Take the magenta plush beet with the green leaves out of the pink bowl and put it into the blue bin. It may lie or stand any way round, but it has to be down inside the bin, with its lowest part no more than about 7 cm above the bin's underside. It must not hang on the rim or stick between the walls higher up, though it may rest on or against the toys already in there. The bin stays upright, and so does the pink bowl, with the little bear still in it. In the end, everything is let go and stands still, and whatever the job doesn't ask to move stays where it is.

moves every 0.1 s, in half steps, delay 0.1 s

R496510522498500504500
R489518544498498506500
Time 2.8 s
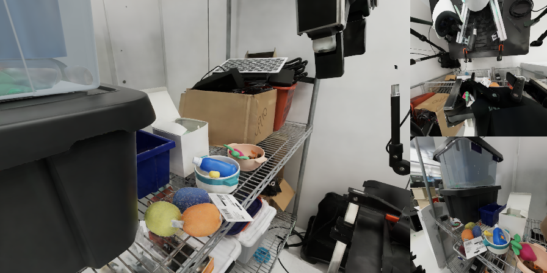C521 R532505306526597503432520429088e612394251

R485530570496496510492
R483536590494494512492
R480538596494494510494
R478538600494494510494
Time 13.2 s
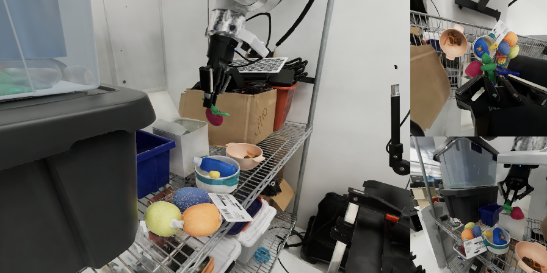C521 R495531384476596487454477414020e582425307

R414464483496478518490
R426470489496482516490
R420474491496482516490
R414478493496482516490
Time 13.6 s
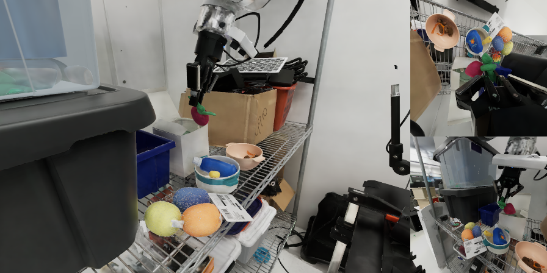C521 R485530380471595485461474412020e580427308

R400478490496480518490
R418478495496484516490
R414478495496484516490
R416476495496482516490
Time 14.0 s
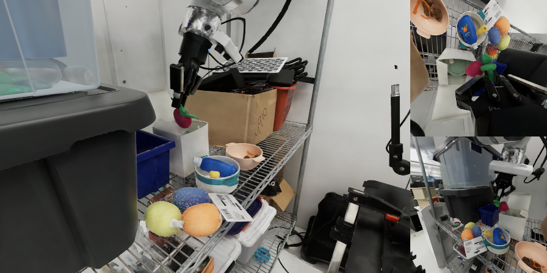C521 R474530377467593482468471410020e577432309

R414474495498482516490
R418474495498484516490
R442474501496486512490
R450474503496488512490
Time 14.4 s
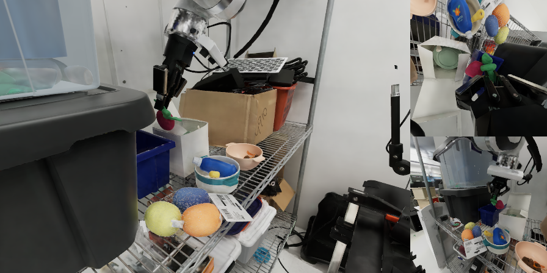C521 R463531375463591480474470408020e573437310

R458472505496488510490
R460472505498488510490
R462472503498488510490
R466472503498490510490
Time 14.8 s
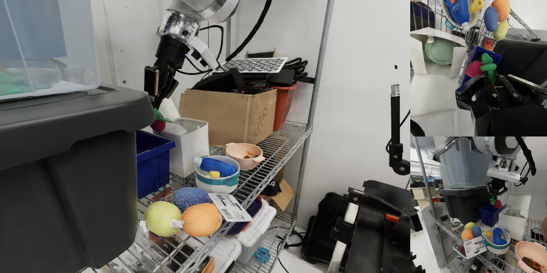C521 R459531374461590479477469408020e571440311

R468472503498490508490
R470472506498490508490
R472472504498490508490
R476472506498490508490
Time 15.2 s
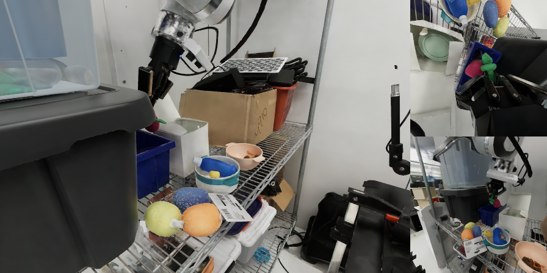C521 R455531373460589479479468407020e570443311

R482472506496492506490
R488472508496492506490
R490470510498494506490
R492470510498494506490
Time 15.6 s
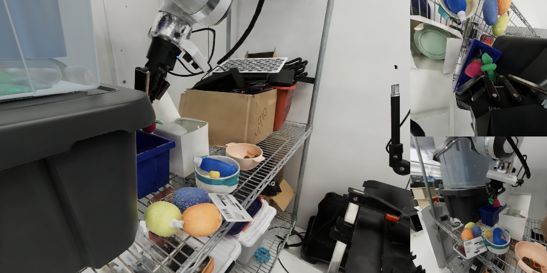C521 R454531373459589478480468407020e569444311

R492470508498494504490
R494472508498494504490
R496480508
R498488506
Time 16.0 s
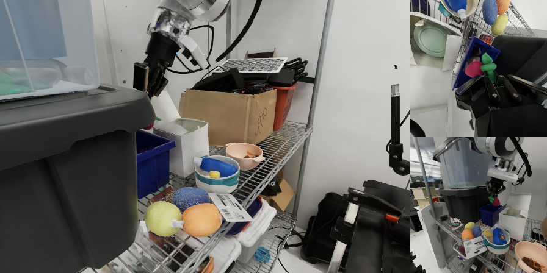C521 R453528374459588476483467407020e568445312

R500498504
hold
hold
hold
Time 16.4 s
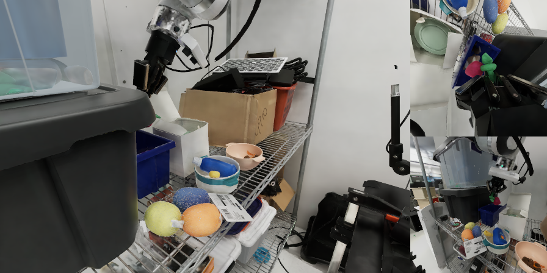C521 R453528374458588476484466407020e568446312

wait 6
R490516492
R478534484
R466562477
R456584477
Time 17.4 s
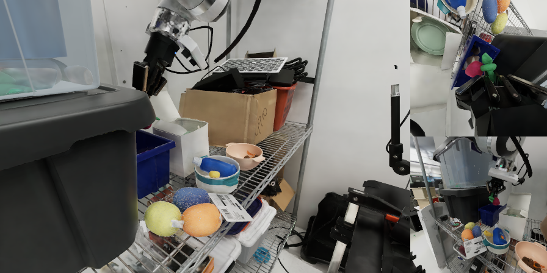C521 R452529373458587475484466407020e568447312

R460570487
R466574499
R476572508506504502490
R482558514506504502490
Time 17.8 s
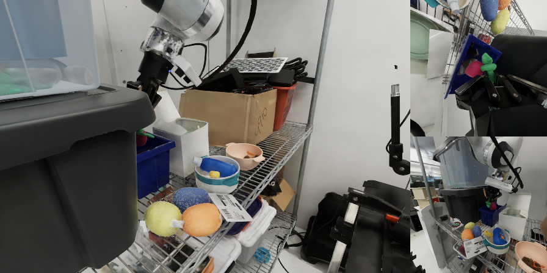C521 R448541369459587473485464408020e565453312

R484556514508502500490
R484552512508502500490
R482548512508500500490
R484546512508500500490
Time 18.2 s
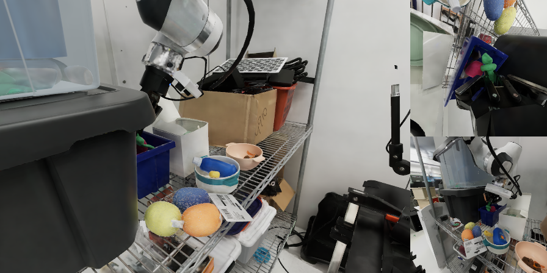C521 R448547369459587472484463408020e564457313

R486538512508500500490
R486534514510502500490
R486530514510502500490
R488528512510502500490
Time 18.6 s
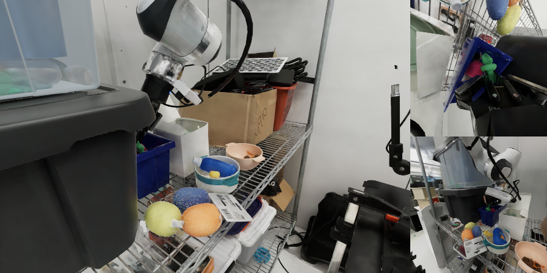C521 R448552369458587472484463409020e563460313

R488530510508500500490
R488532510508500500490
R488528510508500500490
R488522510508500500490
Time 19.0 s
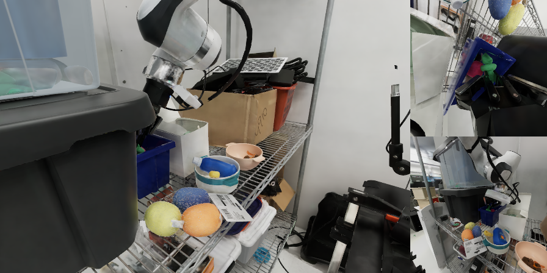C521 R447554369458587472484463409020e563462313

R488516510510500500490
R488512510510502500490
R488512510510502500490
R490512508508502498490
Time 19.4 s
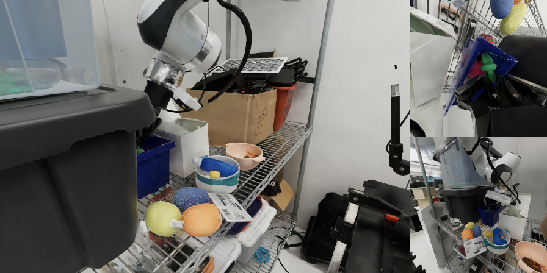C521 R447555370458587473484464408020e563463313

R494512506506500498490
R496510506
R498506506
R500502506
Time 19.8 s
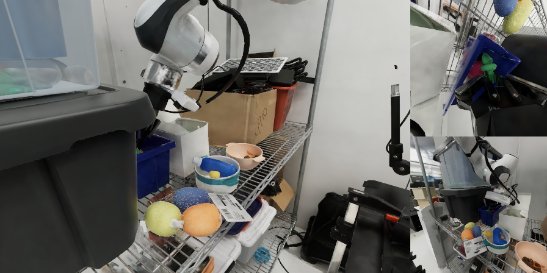C521 R446556370458587475485466407020e562464313

hold
hold
hold
hold
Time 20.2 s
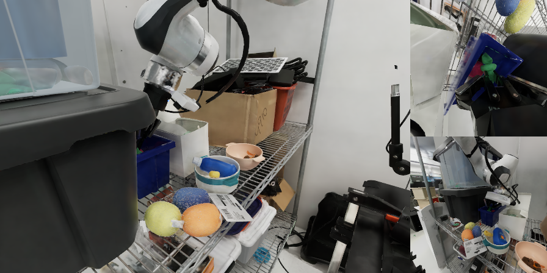C521 R446556371458588476484467407020e562465313

hold
hold
hold
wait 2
R502500498500500500521
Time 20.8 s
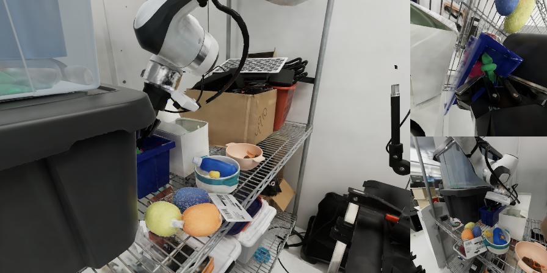C521 R446556371458588476484467407020e562465313

R502500498500500500521
R502500498500500500521
R502500498500500500511
hold
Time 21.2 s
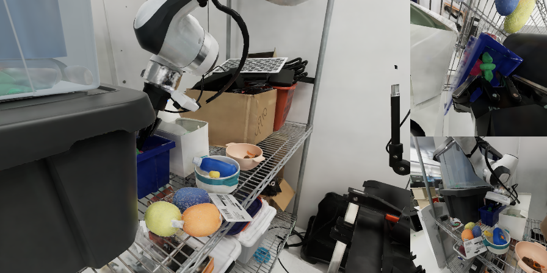C521 R446556371458588476484467407041e562465313

hold
hold
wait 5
R510476504
R518454508
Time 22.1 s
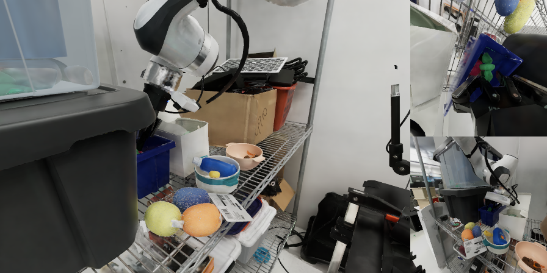C521 R446557370458588476484467407041e562464313

R536418513500500500506
R550392517498500500506
R566376517498500500530
R578372511494498498526
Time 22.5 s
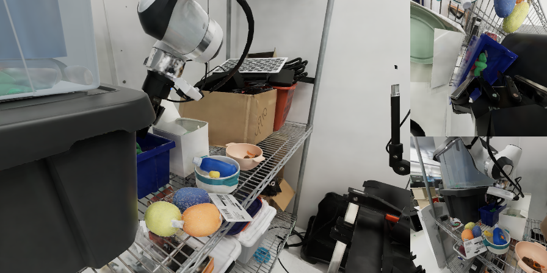C521 R450545375457588479483469406050e566455313

R580386499492496498539
R574400491492496498529
R552436483492496500519
R530464476492494500509
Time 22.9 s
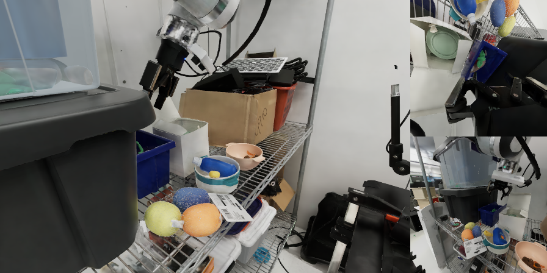C521 R459529379458588480481470407089e572444313

R514486472492494502500
R506496474494494502500
R504496480494494502500
R502490486494494504500
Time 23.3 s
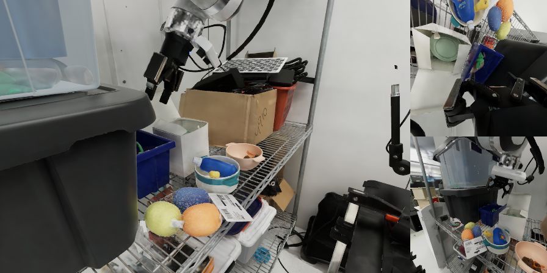C521 R461529377459589478481469407089e573440313

R502488490496496504500
R502488494
R504494496
R502498496
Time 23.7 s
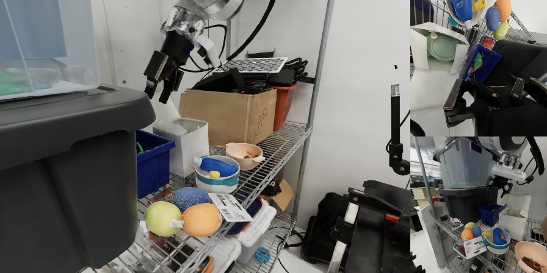C521 R461527376458588476483467407089e574440313

hold
hold
hold
hold
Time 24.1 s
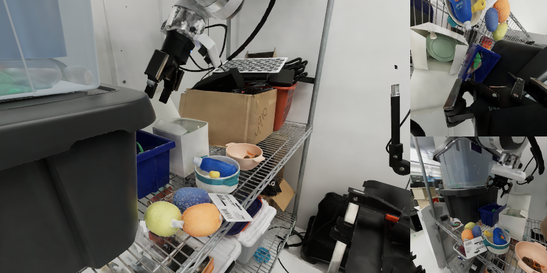C521 R461527376458587476484466407089e574439313

hold
hold
hold
hold
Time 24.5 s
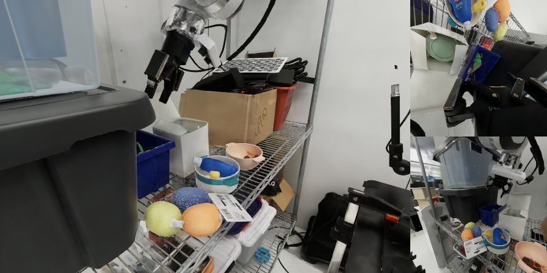C521 R461527376458587476484466407089e574439313

hold
hold
hold
hold
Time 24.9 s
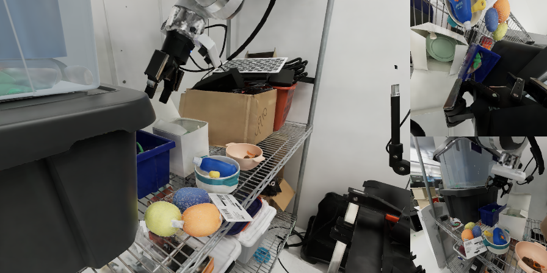C521 R461527376458587476484466407089e574439313

hold
hold
hold
hold
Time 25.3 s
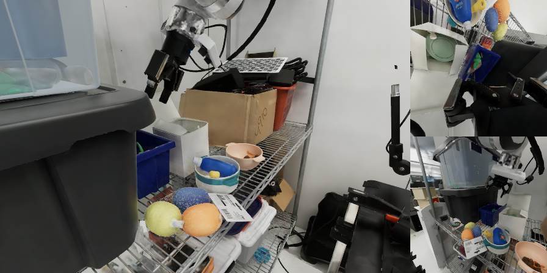C521 R461527376458587476484466407089e574439313

done
